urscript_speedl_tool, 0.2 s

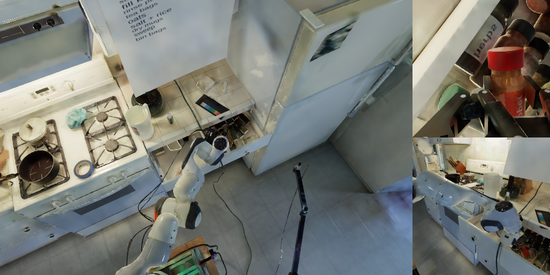R 97 1555 774, 7 88 48, 35 -47 81, 43. Camera 1436, 0 89 46, 100 0 0

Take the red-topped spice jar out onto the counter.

speedl(in_tool([0.001, 0.003, -0.012, 0.00, 0.02, 0.01]), a=5)
rq_move(246)
